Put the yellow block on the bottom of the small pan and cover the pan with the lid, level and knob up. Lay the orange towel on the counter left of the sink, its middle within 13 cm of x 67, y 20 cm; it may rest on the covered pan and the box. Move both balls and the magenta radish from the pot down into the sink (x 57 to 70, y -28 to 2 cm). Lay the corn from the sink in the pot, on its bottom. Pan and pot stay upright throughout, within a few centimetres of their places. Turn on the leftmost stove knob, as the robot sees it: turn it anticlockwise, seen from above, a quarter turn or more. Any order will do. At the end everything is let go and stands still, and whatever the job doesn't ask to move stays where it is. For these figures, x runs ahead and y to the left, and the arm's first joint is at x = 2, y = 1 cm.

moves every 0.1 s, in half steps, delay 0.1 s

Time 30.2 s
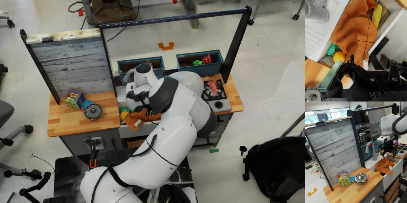C557 R491800429499600499568500427073e524658347

R496498505
R499496502
R500496500
R503496497
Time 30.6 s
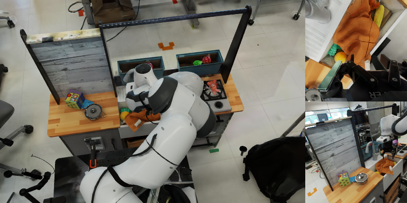C557 R490801430499600500569501427073e523658348

R503496497
R503496497
R503496497
R503496497
R500496497
R500496497
R500496497
R500496497
R500496497
R500496497
R500498494
R500498494
R498500496
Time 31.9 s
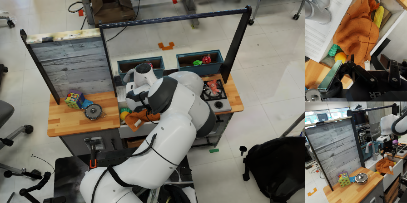C557 R490800430499600500569501427073e523658348

hold
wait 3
R498520499
R498538499
R496556499
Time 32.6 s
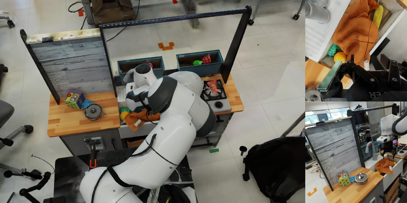C557 R491801429500600500568500427073e523658348

R492568503
R488572508
R491574513
R493572515
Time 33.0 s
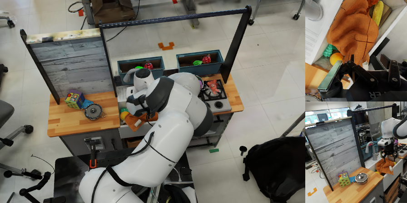C557 R491808427500600499568499427073e522661350

R494572516
R494556516
R494544516
R498534514
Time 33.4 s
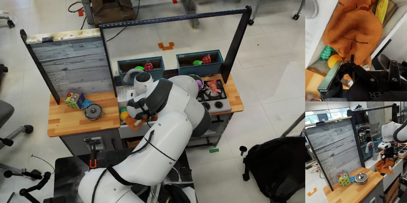C557 R490813427500600499568500427073e521665351

R500528513
R498528511500500500494
R497528510500500500494
R495526506500500500486
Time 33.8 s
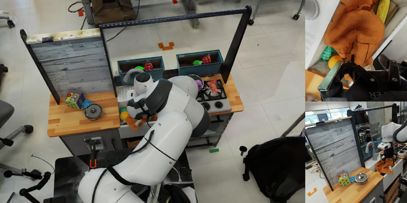C557 R490814429500600500568500427066e521667352

R494524500500500500491
R495520496499500502484
R499522489497500500491
R501520490497500500484
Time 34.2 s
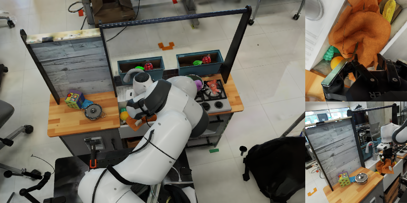C557 R489814430500600502569502427048e520668352

R499520486496500499491
R500520484496500499460
R504524477493500499460
R505526476493500499462
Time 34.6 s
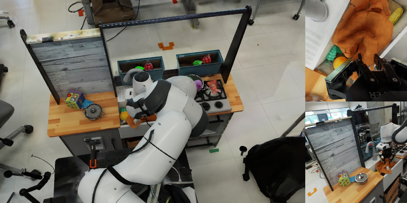C557 R488813433499600504569504427027e520668353

R507530467491500498472
R509530465491500498474
R509532465491500498474
R509532465491500498474
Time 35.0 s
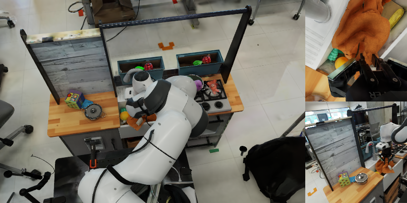C557 R488813433499600504569504427025e520668353

R509532465491500498490
R509532465491500498490
R509532465491500498490
R509532465491500498490
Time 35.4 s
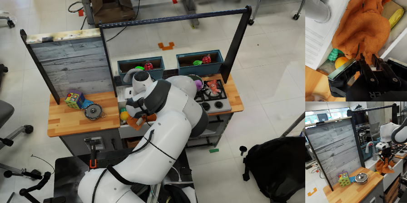C557 R488813433499600504568503427025e520667352

R508512470491500498490
R507492474491500498490
R505470476491500498490
R504448477491500498490
R497404476491500498490
R488362477493500499476
R484330476493500499477
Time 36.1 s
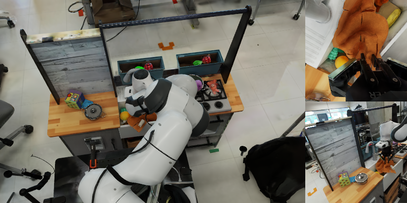C557 R487807432499600503568502426022e520663351

R490362475494498498477
R491360468494496498490
R484360460491494498490
R476346458492494501490
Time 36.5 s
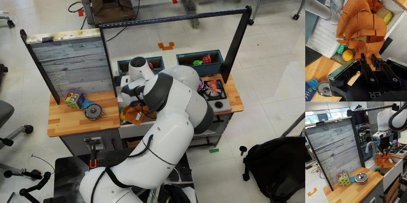C557 R484785434499600503566503425022e520648345

R455356461493494496490
R437374459495496493490
R426416460495496490490
R425450462494500489490
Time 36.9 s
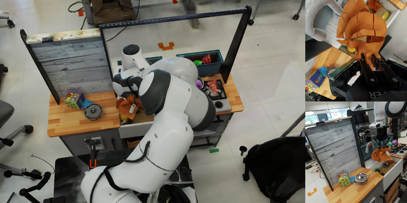C557 R475769433499600504567504426022e517640342

R428474467494502489490
R428484473495504490490
R432488478498504490490
R438488483499504489490
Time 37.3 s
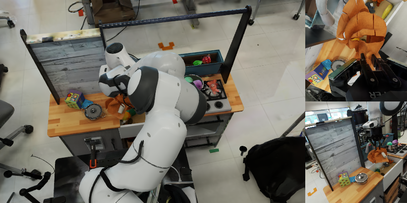C557 R462768431501600503566502425022e510637344

R442488487499502486490
R444488491500502484490
R444486497500502484490
R443486501503502484490
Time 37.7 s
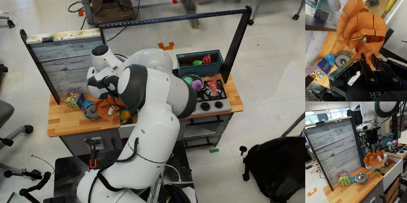C557 R450769429504600503565500424022e504637347

R442486503503502484490
R442488503502504486490
R441490504502504486490
R439492506502504486490
